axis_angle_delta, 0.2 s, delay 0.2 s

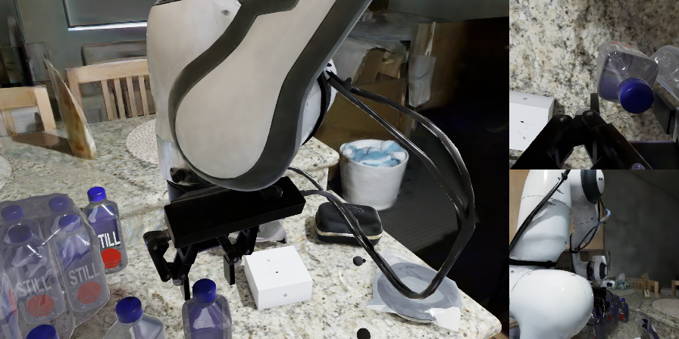R 394 269 170, 0 0 -100, 5 100 0, 56. Camera 24 405 541, 77 -43 -47, -48 -88 0

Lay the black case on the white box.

position: 0.1 -0.2 2.6; rotation: 0.97 0.12 0.23 0.2; gripper: 5.6
